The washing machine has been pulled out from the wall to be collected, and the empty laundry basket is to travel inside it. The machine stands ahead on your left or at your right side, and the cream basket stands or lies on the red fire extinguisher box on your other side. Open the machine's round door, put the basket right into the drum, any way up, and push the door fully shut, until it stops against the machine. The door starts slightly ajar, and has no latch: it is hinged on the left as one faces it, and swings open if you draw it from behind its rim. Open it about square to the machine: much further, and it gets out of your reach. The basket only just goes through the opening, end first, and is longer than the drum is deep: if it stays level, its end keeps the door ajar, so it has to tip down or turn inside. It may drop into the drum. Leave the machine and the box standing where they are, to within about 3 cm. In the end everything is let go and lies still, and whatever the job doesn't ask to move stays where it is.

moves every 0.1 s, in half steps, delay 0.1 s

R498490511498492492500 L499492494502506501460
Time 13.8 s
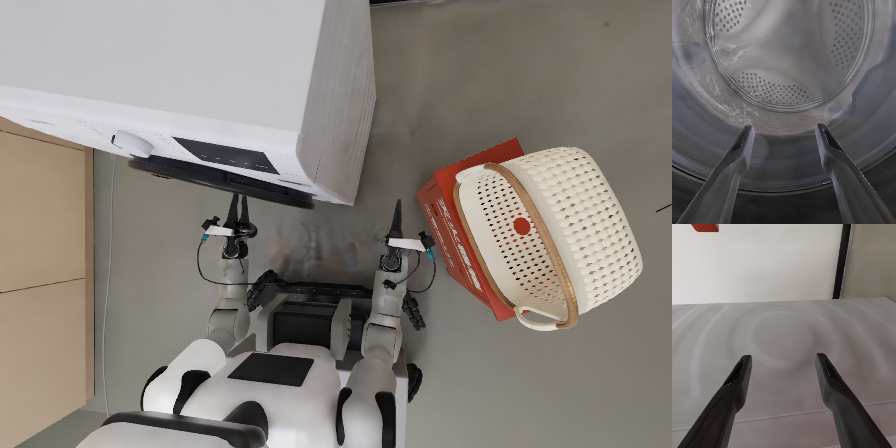C580 R512686263514513598499599487041e500664182 L405680271505506600499400506041e406663187

R497480521494486483500 L499484488504510501460
R495466530492478473500 L501476479505516503474
R494460534490474467500 L504468474505522503494
R499450539488472456500 L513456468507530504500
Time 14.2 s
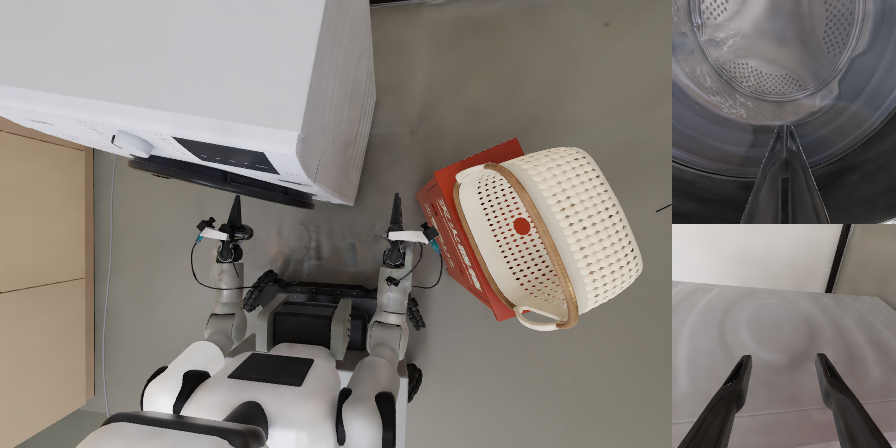C580 R511681268504518598515597482041e504662185 L406675268515503599501400503000e403663184

R499442541484470448500 L520444463508536508500e453496468
R503434540483470444500 L527434467507540511500e450490479
R505430538482472441500 L533428472507542513500
R511426530482476439500 L540422478508542515500
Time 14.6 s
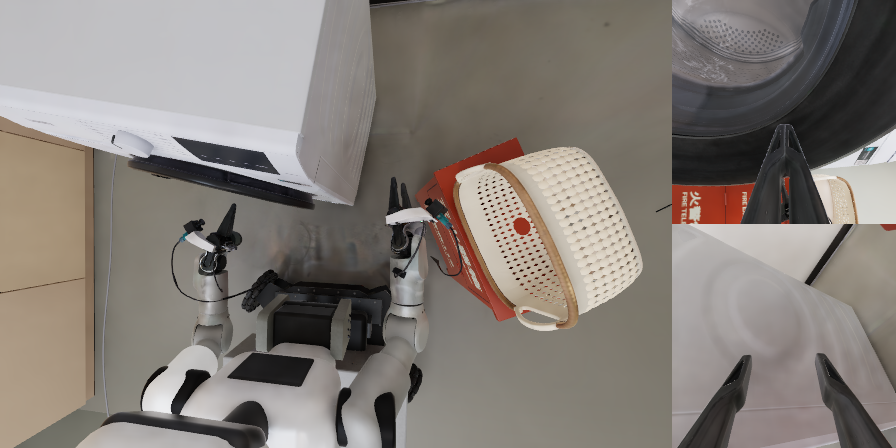C580 R511670276492532594555580477041e513656192 L411662261541499591506400496000e395662179

R516424523484478438500 L545422483506542517500
R522424513485482436500 L553418488509542522500
R526424506487486433500 L557420489510542526500
R533426499487488433500 L559424490511538530500
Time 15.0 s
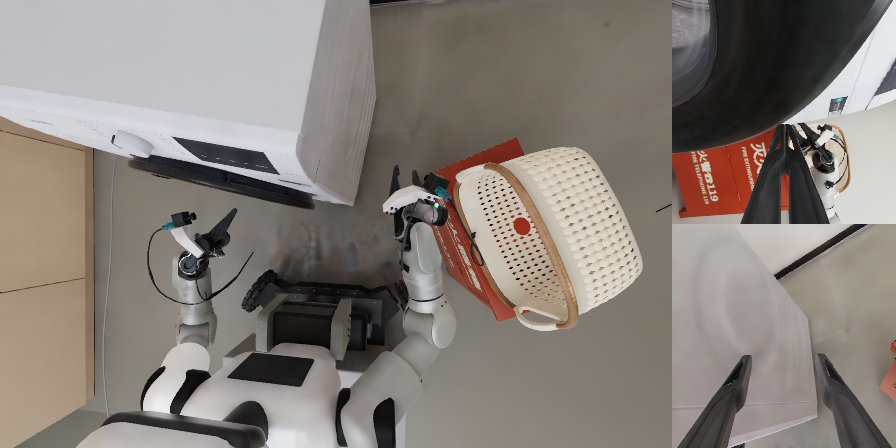C580 R514655279498548588588542479041e523645199 L421646258568503574518402488000e388658185

R537428491489490435500 L560430492512536534500
R541430480491490434500 L560440494513534540500
R543432474490492432500 L559446497516530543500
R550434466490494432500 L557458497517526547500
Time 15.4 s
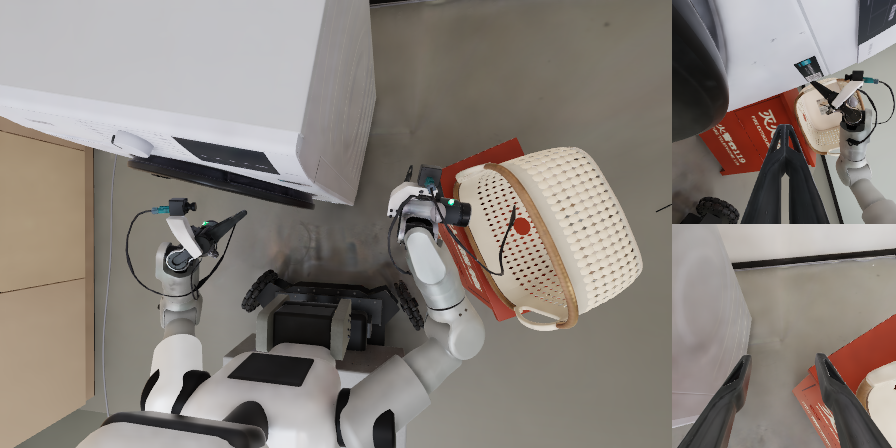C580 R522641276516553583599493485041e531632200 L434633256582519554538412473000e384650199

R550436460491494434500 L553470500518524551500
R552442451491496434500e530464462 L545480500521522557500
R555444446491496434500e528468454 L539488501522518561500
R554450442490496441500 L528498504523514562500
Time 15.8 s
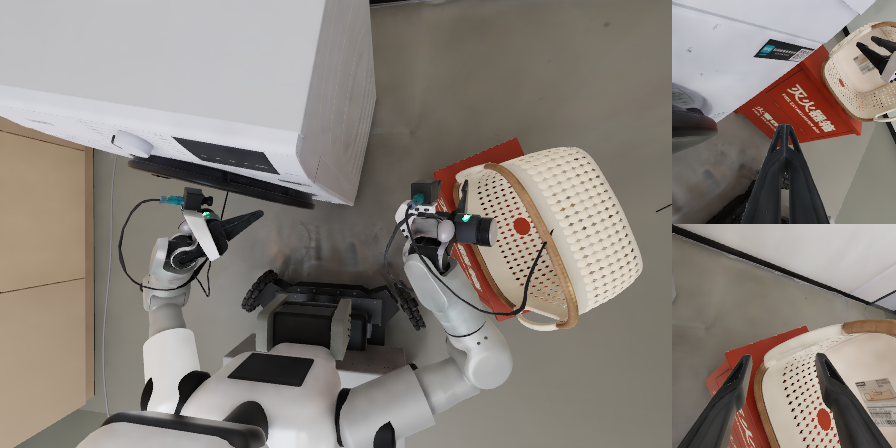C580 R533628267538545581583445492041e538622194 L445628256577546544563437454000e385637212

R553454438489498443500 L522502505525514564500
R551460437488498447500 L510510506525512564500
R547464438489500451500 L504514507525510564500
R545468438490500457500 L492520510526512566500
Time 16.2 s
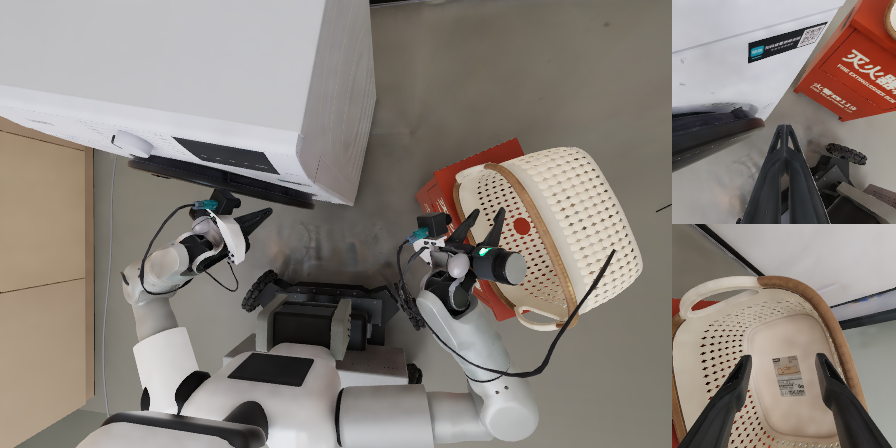C580 R543618254552533579554416499041e542614181 L448631257553570548579482441000e388624219

R542472441487500462500 L486520511526514566500
R536478451489502470500 L481522517522514559500
R532484460493500477500 L479522517518518553500
R526490469492500483500 L479518515515516546500e507464503
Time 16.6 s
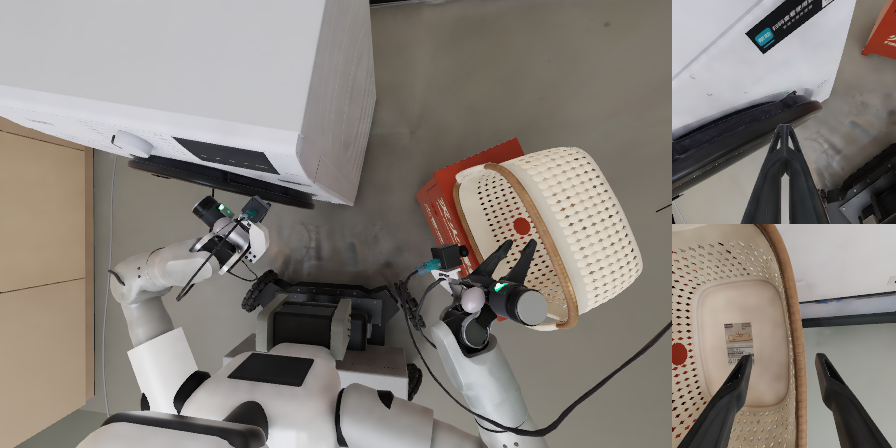C580 R551613243559524577531405506041e543605168 L444636260523578558569528434000e392615222

R519494477493502489500 L482514512511514537500e504464501
R513496485496500493500 L484506512508512527500
R510498489497500495500 L488506509505508519500
R505500495 L495504505502504510500
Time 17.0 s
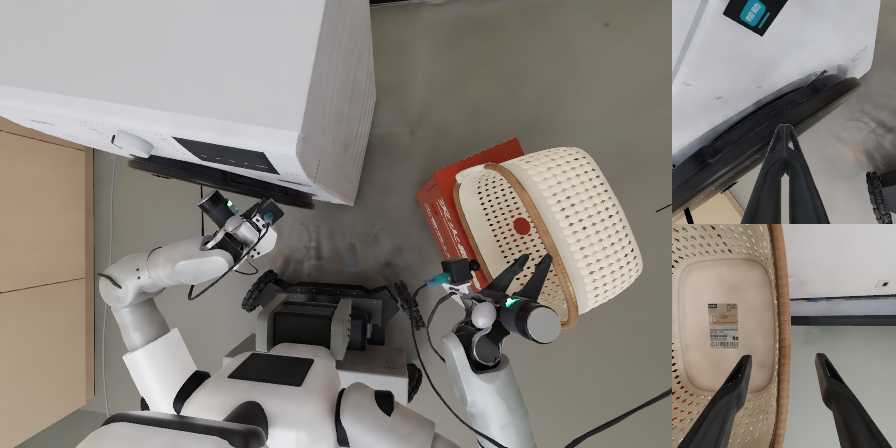C580 R555611239561522576524403509041e541602163 L441639262509578561553548430000e393611222

hold
hold
hold
R505504503 L499502504501502504500
R509506504502498500500 L496504507502506510500
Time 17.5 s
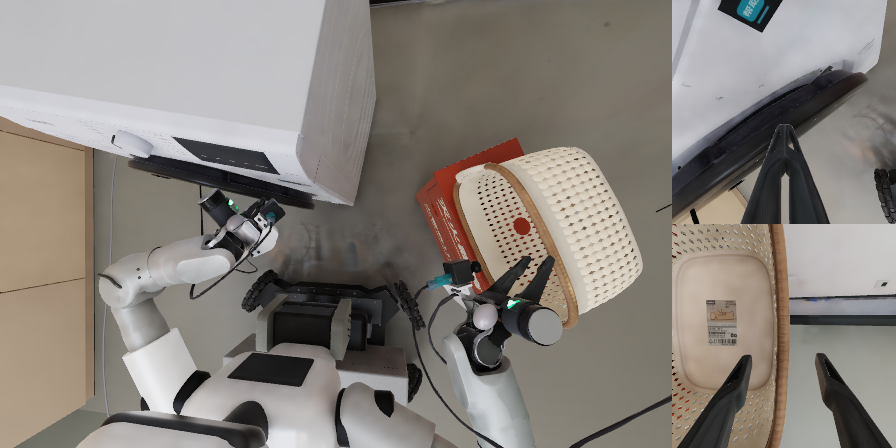C580 R555611239561522576523403509041e541602163 L440639263508578562550550430000e393610222

R514510509 L492508510503510514500
R519510510 L491508512504510516500
R521510518 L489510515505512519500e504482499
R522508524 L488512517503516524500e506480501
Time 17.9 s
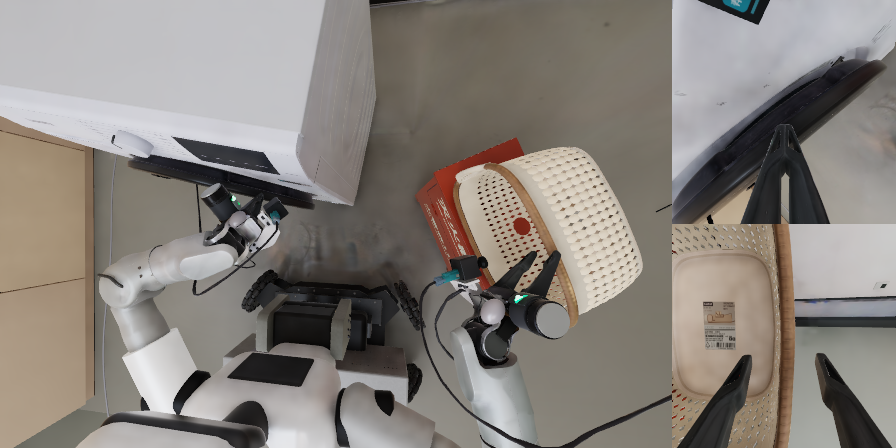C580 R558613241560521577523403509041e541603164 L439641265504577563540557428000e393610222

R521508528 L488510517502518526500
R521508530 L489512515502518526500
R519508528 L493510512501518522500
R516506525 L496508511501516520500
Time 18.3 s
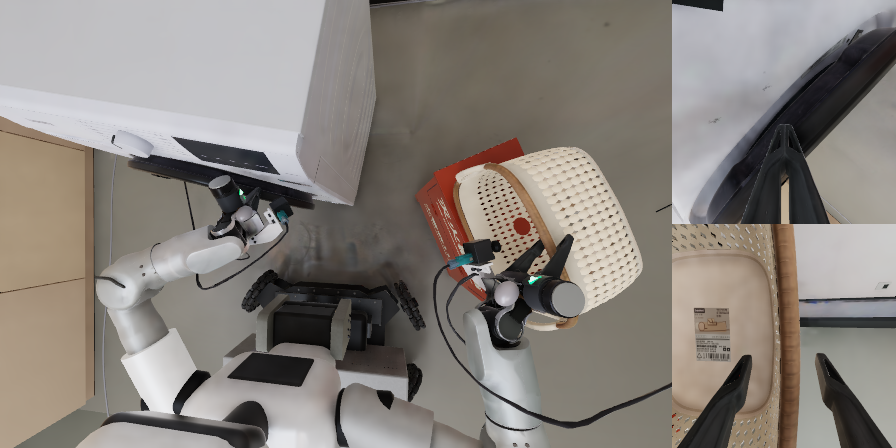C580 R563615246561521577523403509041e543606169 L436644268498577564518564425000e395607222

R513504520 L498504509502512516500
R512504516 L499504506501510512500
R509502512 L497502495494502501500
R506502509 L496502482488496493500
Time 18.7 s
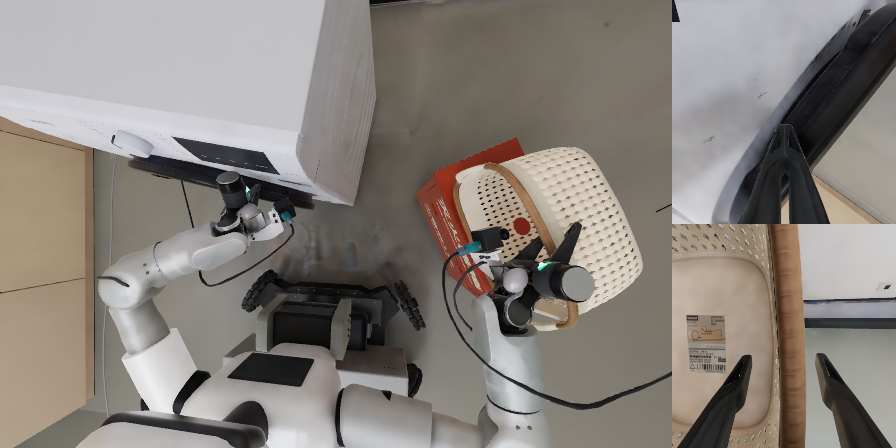C580 R566616250560521577523403509041e543609173 L435645270495577564505564424000e396607222

R503500505 L494500473484494485500
L492500467481494482500
L487500460475492481500
L483502453471490480500e465490483
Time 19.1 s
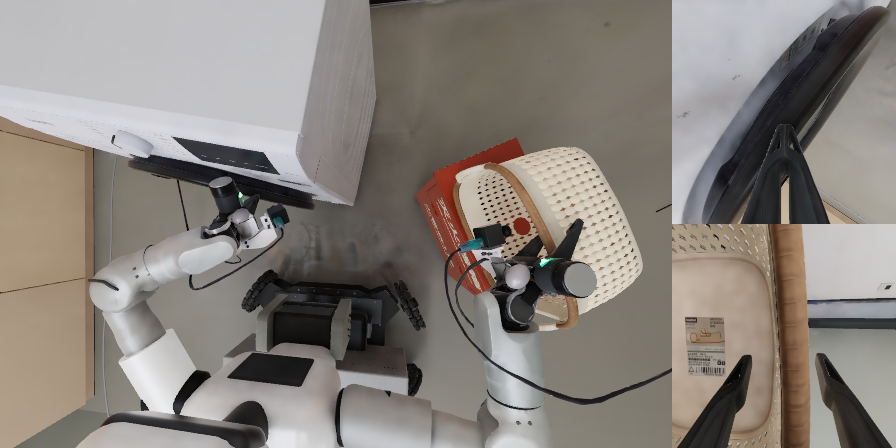C580 R567616251560521577523403509041e543609174 L435645263502585553514553416000e392607221

L480502447473490480500e463490480
L480498447473490480500
L477498446471490482500
L475500446472488486500
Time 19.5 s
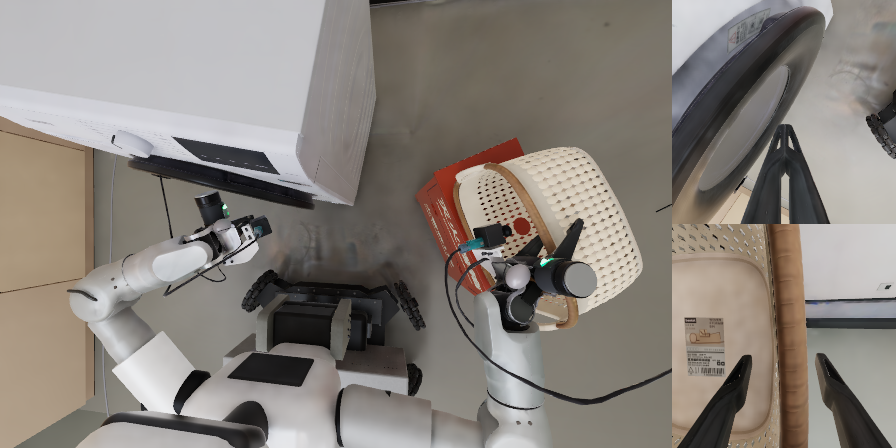C580 R567616251560521577523403509041e543609174 L431645252512593534526530408000e384605217

L473500447475488489500
L471500447475490489500
L473502453477490491500
L474502459480490494500
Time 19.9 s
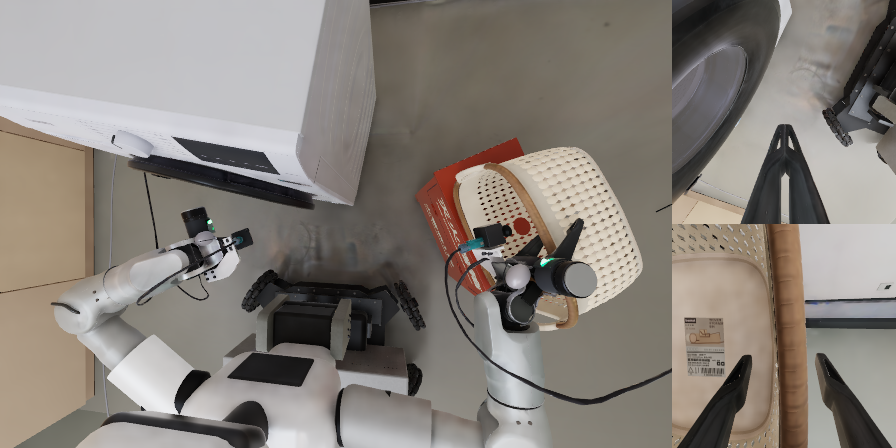C580 R567616251560521577523403509041e543609174 L426645241519597517535510407000e377606212

L478500466483492496500
L481500472487494495500
L485502479491496496500
L488502484491496498500e491488486
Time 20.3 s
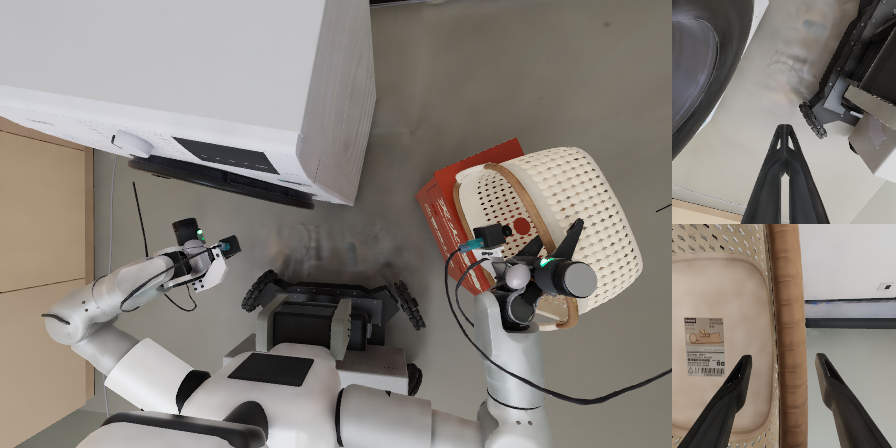C580 R567616251560521577523403509041e543609174 L422645234522597507539498408000e372606207

L494500491494498499500e496486493
L498496500
hold
hold
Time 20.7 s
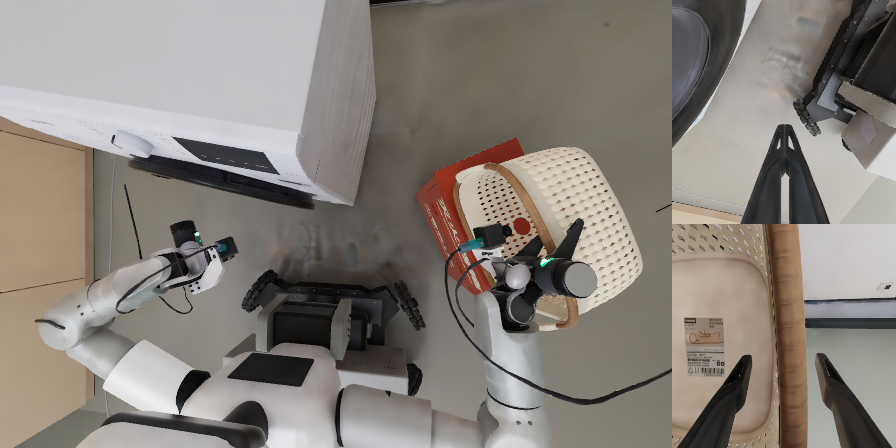C580 R567616251560521577523403509041e543609174 L420645232522597504540495409000e372605206

hold
L503500503504500499500
L508500508506500501500
L520496522513504503500
L529494534518508506500
L536490547525510509500
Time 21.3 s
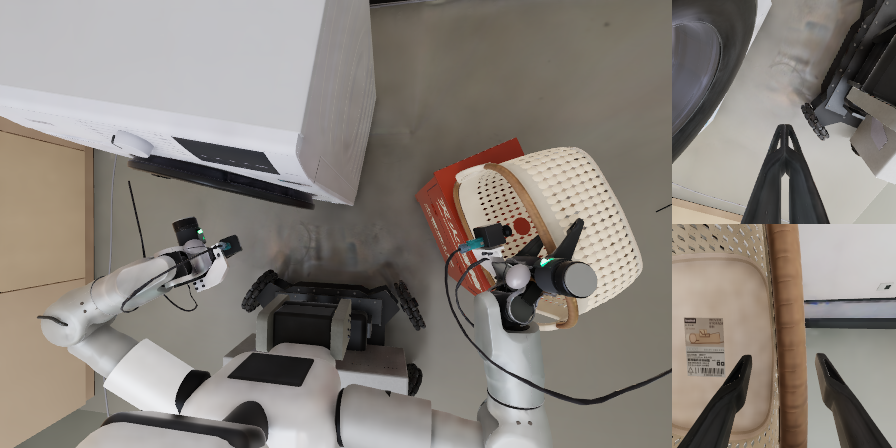C580 R567616251560521577523403509041e543609174 L423645236521597511539502408000e374604208

L542488556529512510500
L541490560532512513500
L539492563532512515500
L534492558528512516500
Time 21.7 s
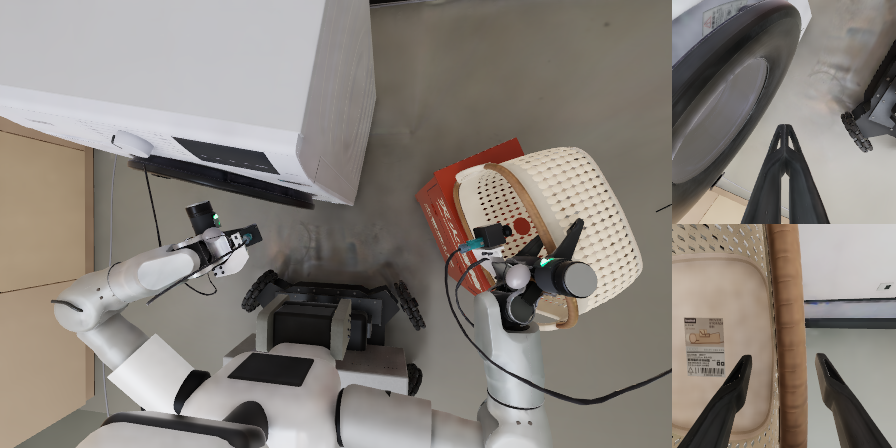C580 R567616251560521577523403509041e543609174 L431643248514594531530526408000e383602215

L529494555529510518500
L521496548527508518500
L516498542523508517500
L508502535518506514500
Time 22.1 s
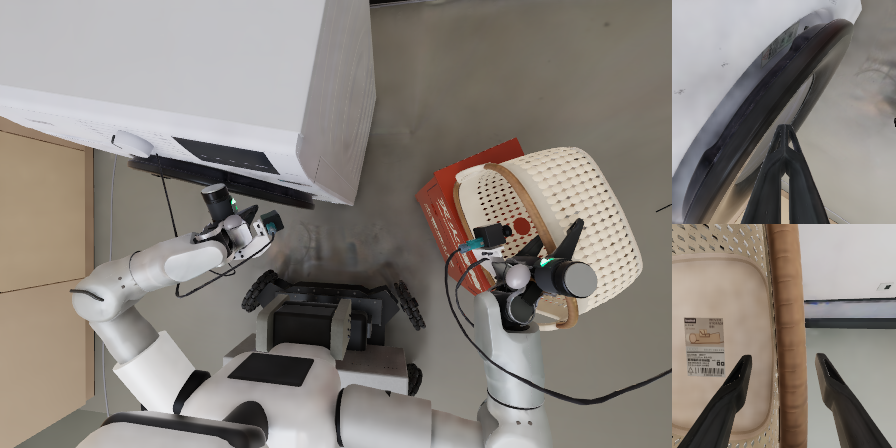C580 R567616251560521577523403509041e543609174 L436642260504587549519547414000e392601220

L504506528515504513500
L499510523512504509500
L496512519510504508500
L494514518508502508500
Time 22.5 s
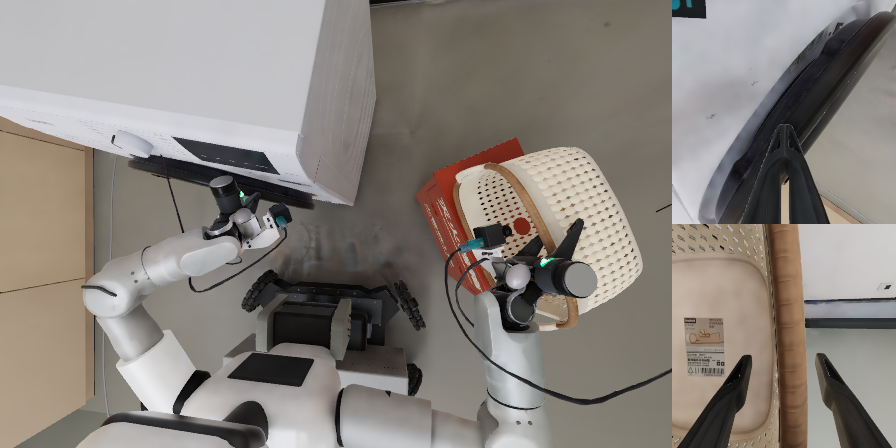C580 R567616251560521577523403509041e543609174 L436642266499581559512558420000e395602221

L493516516508502506500
L493514512506502507500
L492514510505502505500
L496512509505502503500
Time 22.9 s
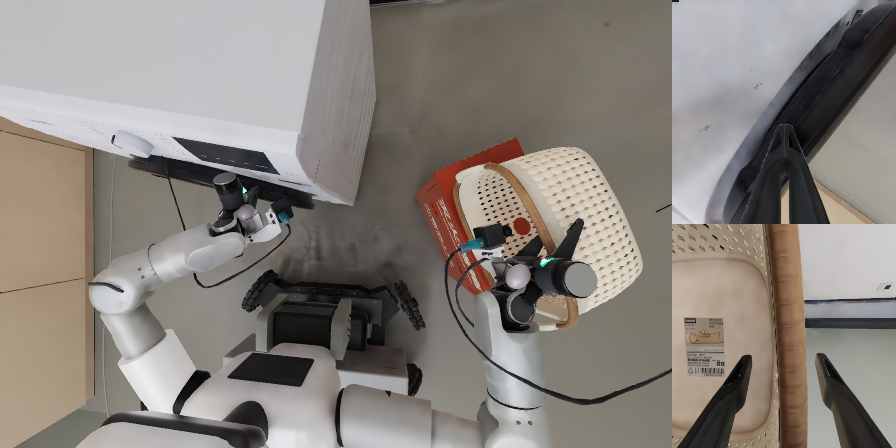C580 R567616251560521577523403509041e543609174 L435645269495577563507563423000e396603222

L495510505503500503500
L497508503
L496508501
L496506501
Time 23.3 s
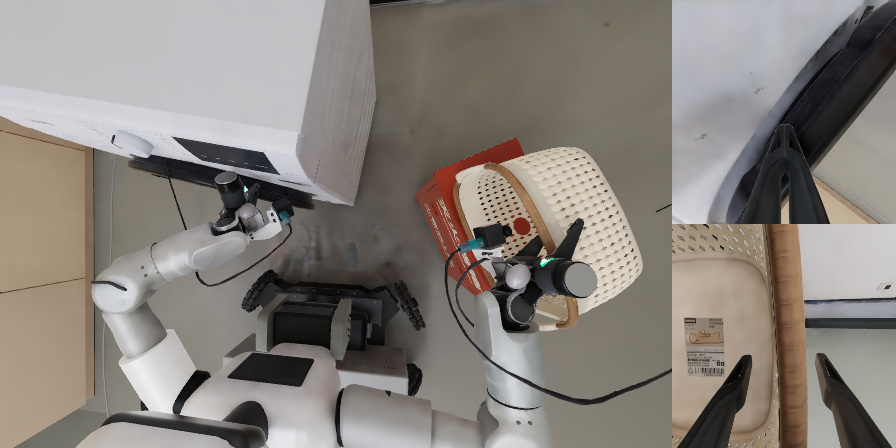C580 R567616251560521577523403509041e543609174 L434646271495576565506566425000e397604222

L496506499
L498506499
L498506499
L498506499
L498504499
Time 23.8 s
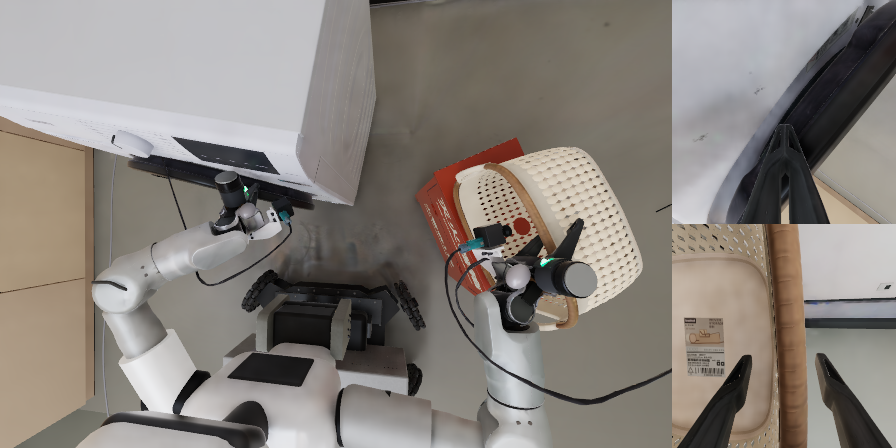C580 R567616251560521577523403509041e543609174 L434646271495576565505565425000e397604222

hold
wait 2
L499504496498500499500
L498504492496502499500
L497502486490500494500
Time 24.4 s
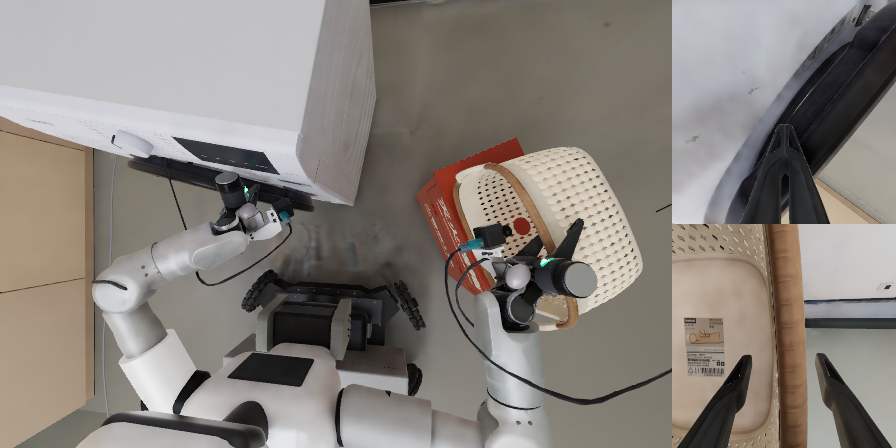C580 R567616251560521577523403509041e543609174 L434646270495576564505564424000e396604222

L496500482488496491500
L495498479487496487500
L494496473484496485500
L492496465479494482500
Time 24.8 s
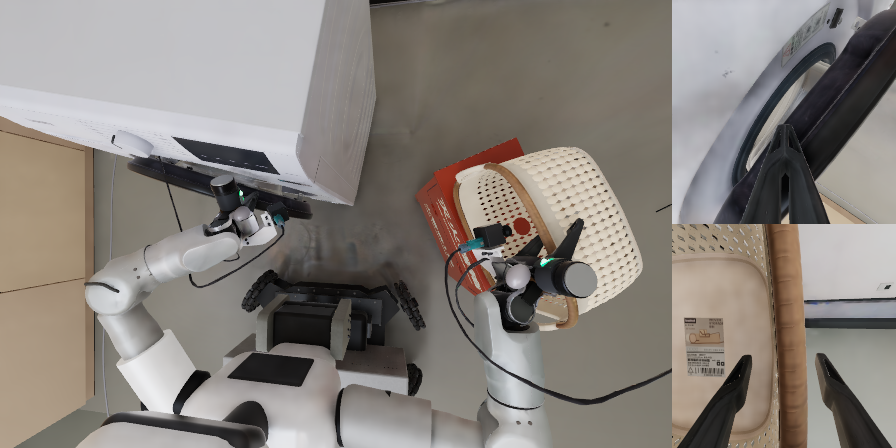C580 R567616251560521577523403509041e543609174 L433647265499583556512555418000e393604221

L491496461477492481500
L488496458477492481500
L485496452475492481500
L480496451476492483500
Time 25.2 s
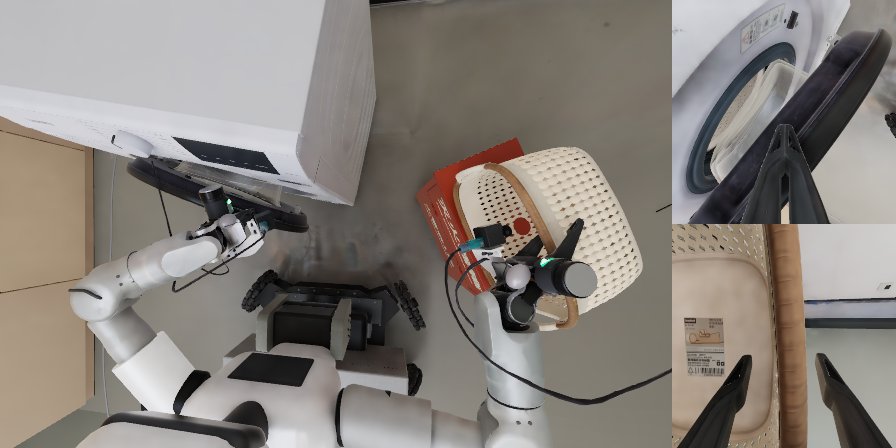C580 R567616251560521577523403509041e543609174 L431647256508591539523537410000e386604218

L480496451476490485500
L479496452476490487500
L477494454479490488500
L478496458481490490500
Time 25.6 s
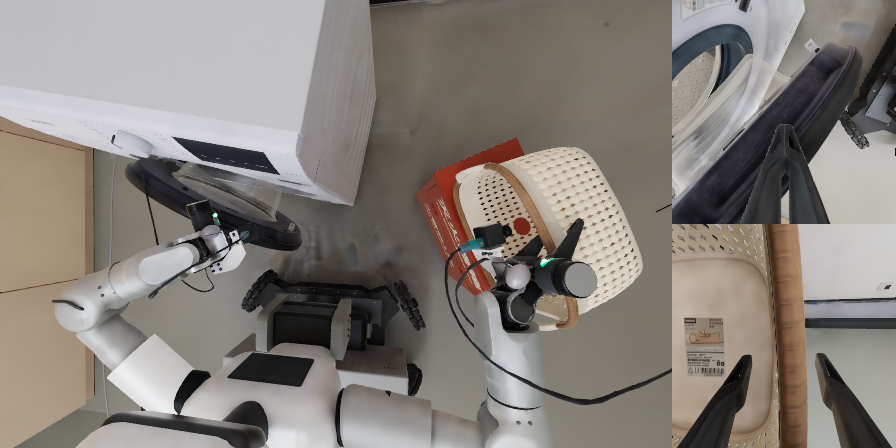C580 R567616251560521577523403509041e543609174 L426647245516596522532516407000e379604213

L478496460482492492500
L480496466484492493500
L481496472488494494500
L485496479491494496500
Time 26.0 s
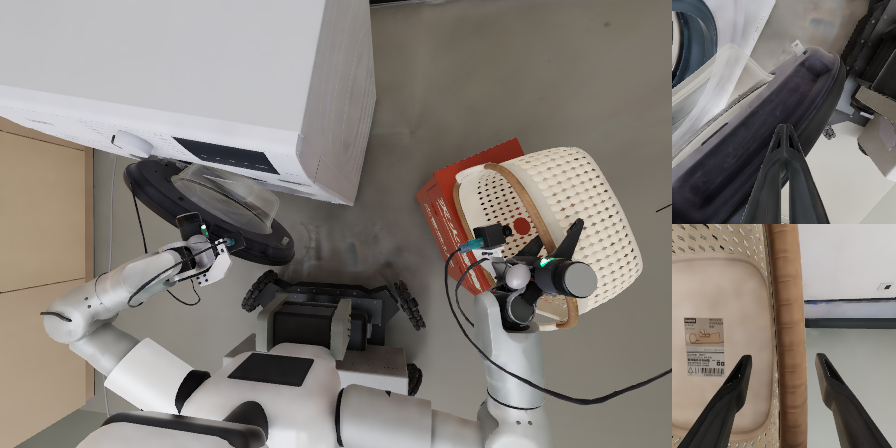C580 R567616251560521577523403509041e543609174 L421647236520598509538501407000e373605208

L488496484493496496500
L494496491
L497496497498498499500
hold
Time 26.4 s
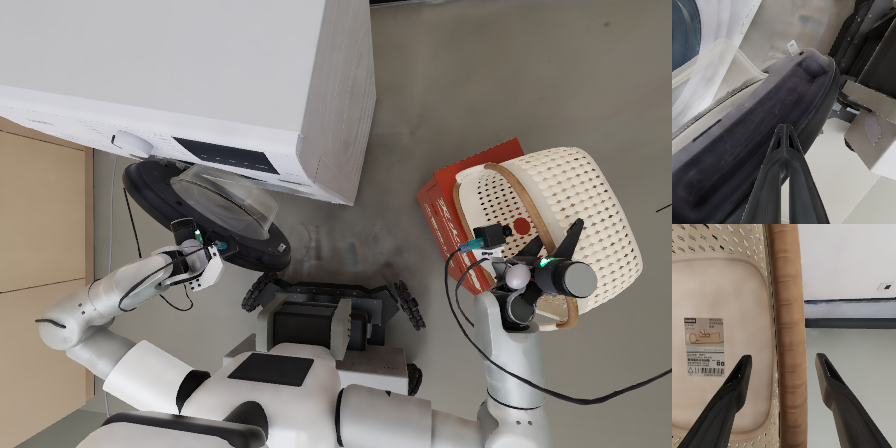C580 R567616251560521577523403509041e543609174 L419647233522598504540495409000e371605206

L500496502
L500496502
L500496502
hold
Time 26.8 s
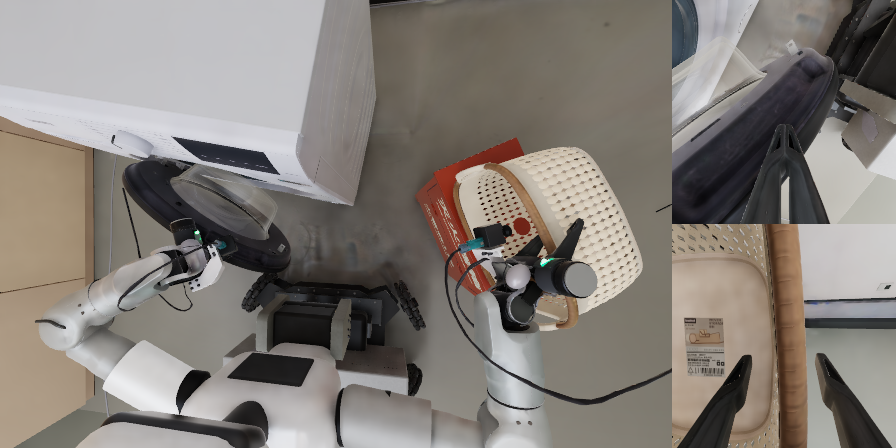C580 R567616251560521577523403509041e543609174 L419647233522598503541494409000e371605206

hold
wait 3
R500500500500500502460 L502490510506500501500
R500500500500500502460 L506478517511500502500
R500500500500500500475 L508466527515498501500
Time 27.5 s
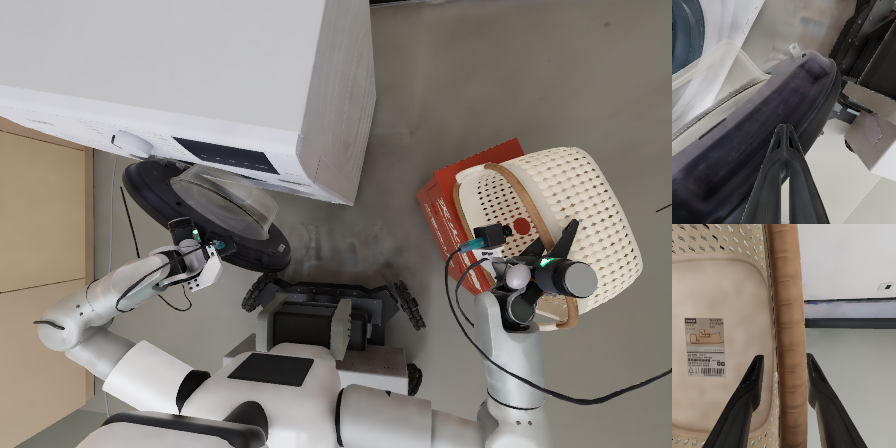C580 R567616251560522577523403509017e543609174 L419645234522597507541497409000e371604206

R500500500500500500494 L510460533517496502500
R500500500500500500494 L500458545520492506500
R500500500500500500494 L492456555522488507500
L471476560519480512500
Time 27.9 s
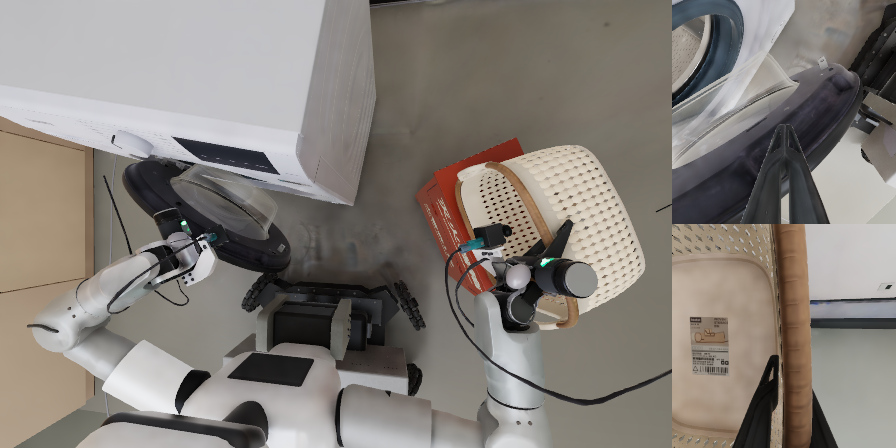C580 R567616251560521577523403509008e543609174 L420637243518596521545511411000e373601207

L453496562514474515500
L440512553508472519500
L436520544505474519500e505494503
L438524533501478520500e505492503
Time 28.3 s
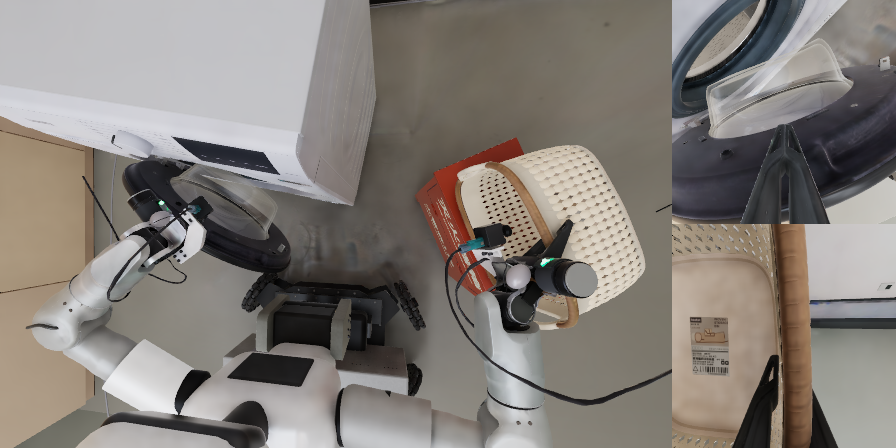C580 R567616251560521577523403509008e543609174 L409636255502595532559525423000e375600208

L443518528503482522500
L453514517501484522500
L459510509499486523500
L471506507498492519500
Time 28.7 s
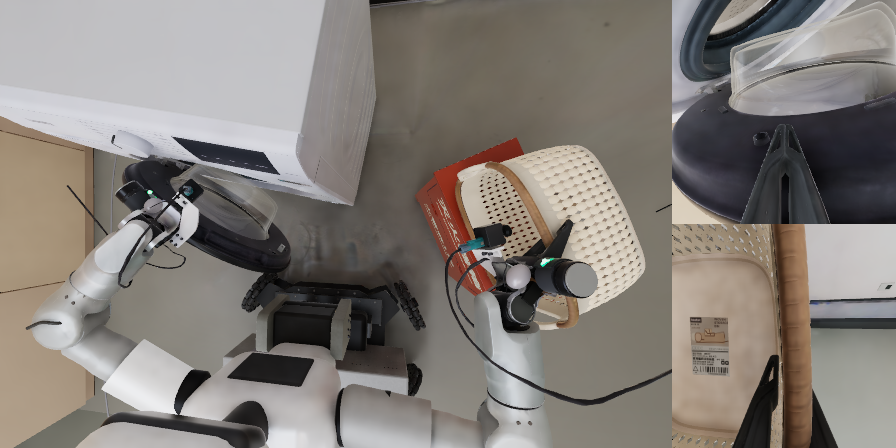C580 R567616251560521577523403509008e543609174 L397640260482593533564536432000e376600209

L482502502497494515500
R502488500 L482500486496502507500e495484489
R502474500 L481500472495508497500e479484470
R498460500 L469500454499512494500
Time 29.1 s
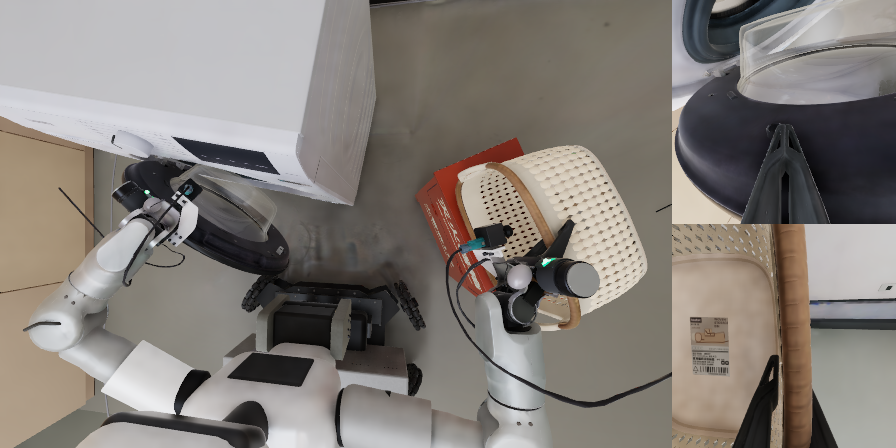C580 R567615251560522577523403510008e543609174 L393640258475592530561539432000e375599207

R492458500502496501494 L461500445500516492500
R470464503500486508494 L444502437504514493500
R450470505495480513494 L435502433509514496500
R428480507492472518494 L421502432514508509500
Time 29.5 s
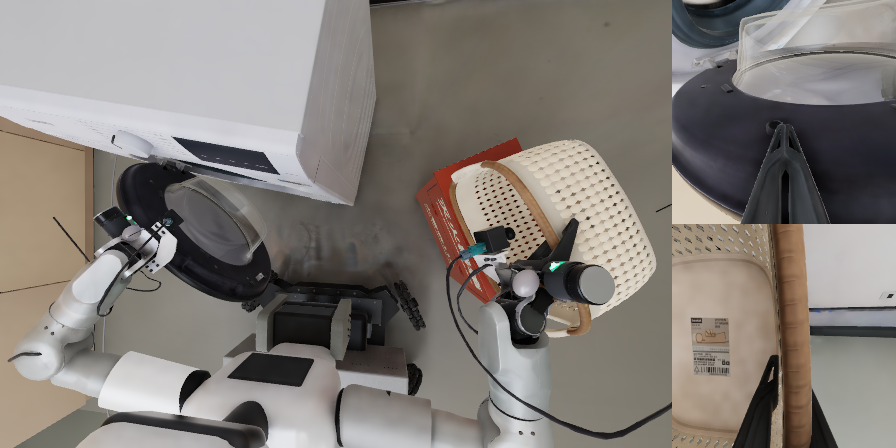C580 R562608252554526580527404513007e543609174 L383640246483592535554539425000e365602193

R411490506490464521494 L411502434519502520500
R400504503487460522494 L406502442518496533500
R393512500484458520494 L405502452516492542500
R394520496482458519494 L407502464508490545500
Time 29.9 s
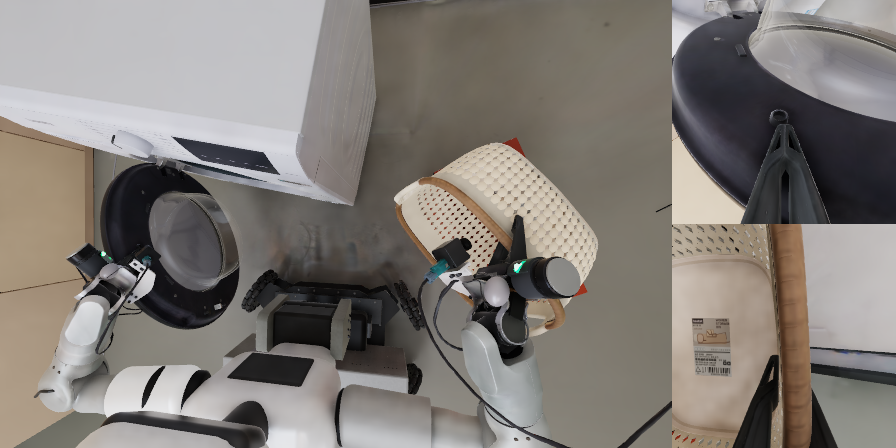C580 R543607252526541588536412531007e543609175 L364640234465581547543558431000e359614173

R396526493480460519494 L409502470503488549500
R406528491481464517494 L419504480500490545500e504484472
R412528492483466514494 L427506486499492541500e502470483
R426526492484474512494 L439508492494498534500
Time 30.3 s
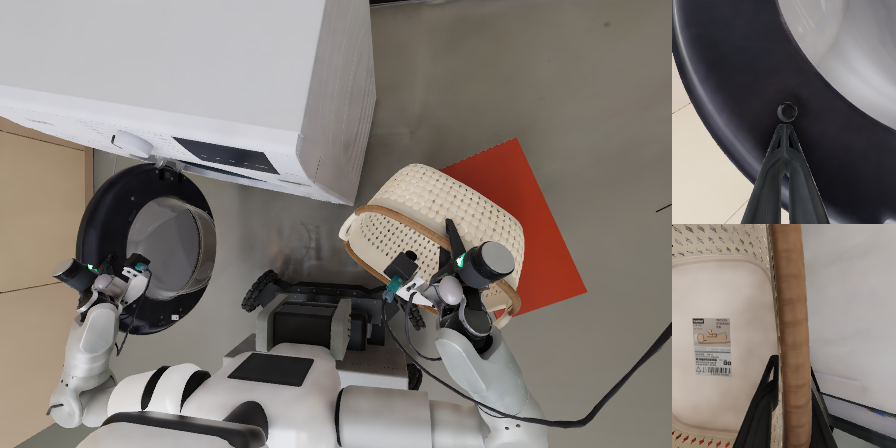C580 R522613251494555583535423553007e543611179 L346639229436561547524574437000e360617165

R439522494488478509494 L448506496494498528500
R452516497489484507494 L461504499495500522500
R462514496491488506494 L471504500495502515500
R470510497495490505494 L480504501494502512500e499480506
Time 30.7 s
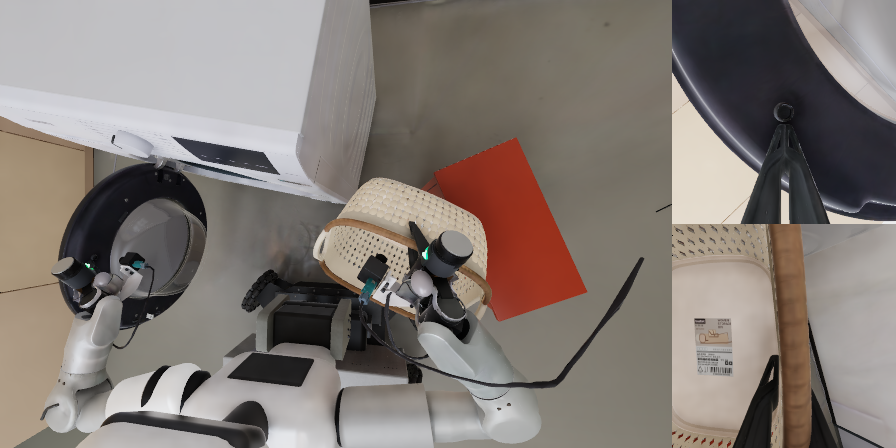C580 R510618250479561576532431565007e542613184 L336639229425548546509575435000e360615164

R477508497495492503494 L484504500496502509500e499478506
R487506497496494501494 L492506500495502505500
R496500499 L498504499
hold
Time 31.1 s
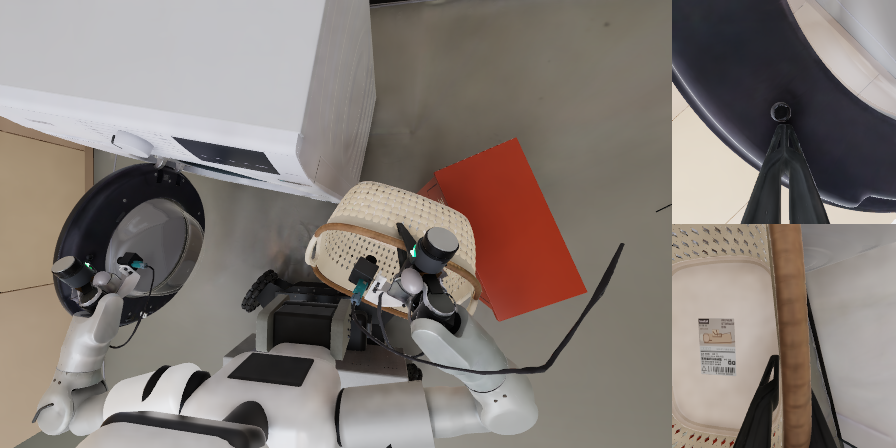C580 R506619249474563573530433568007e542614186 L333640229423545545505575434000e360612165

hold
hold
R489504498499498502494 L512504509498510500540
R481510498495496503494 L523506519498520499540
R469514497491492506494 L537510526495532497529
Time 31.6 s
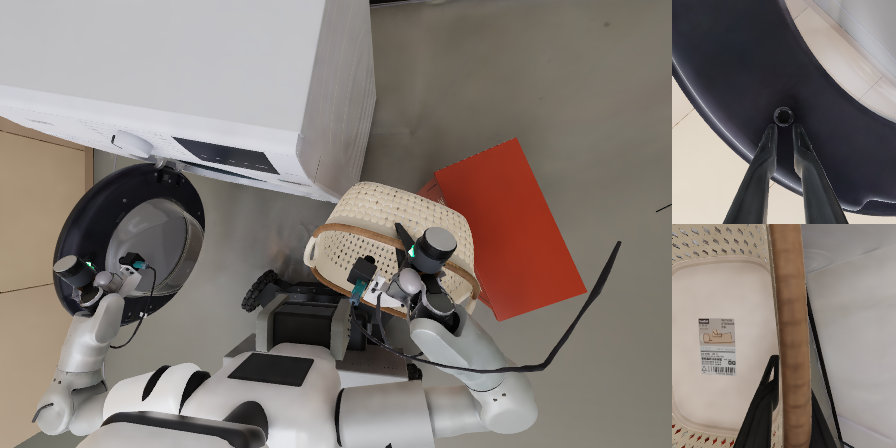C580 R505620249473564572530434569007e541614187 L334640230426546549501574433021e360612165

R462514494491488506494 L548512530495538497510
R452518495489486507494 L561514533495546495500
R445520494488486509494 L572516535492552494500e500484510
R439520496488486509494 L579516531489556496500e498480511
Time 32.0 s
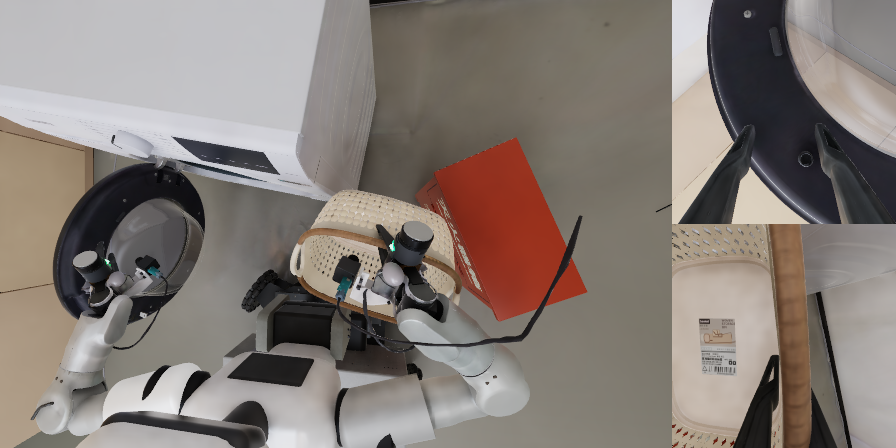C580 R496623248464567565527441576007e540616192 L346642237446550568483572433040e360612165

R436518498488486509494 L584518526487560499500
R432518499488486509494 L585512519489560498500
R433518501487488507494 L584508516490560500500
R431518504489490505494 L584506509488560503500
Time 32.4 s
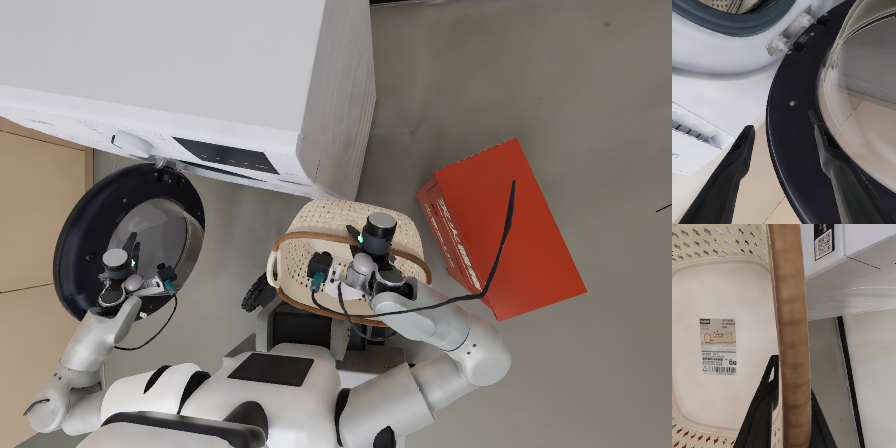C580 R483627248454570554523450584007e535620200 L364645242480556580455568442040e360609167

R431518504489492505494 L583504503489560505500
R433520503490494500494 L581500496488560509500
R433520505491496498494 L580498490488560511500
R432520508493498496494 L574498483489560515500
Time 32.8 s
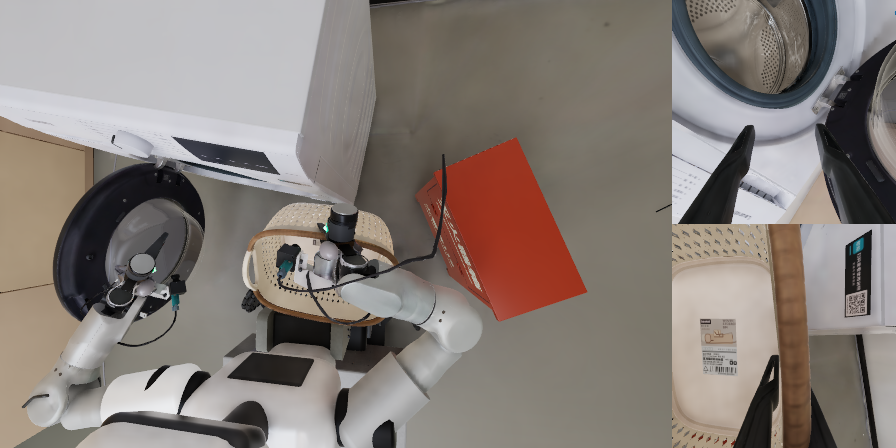C580 R469632249451574546519458588007e526622210 L381645242514564576429560463040e360609170

R434522507494500491494e447488537 L569498478488560517500
R436526507495502489494e446482533 L564496473488558521500
R439526510499502486494 L559494470491558525500
R443528513500504484494 L545494473491552525500
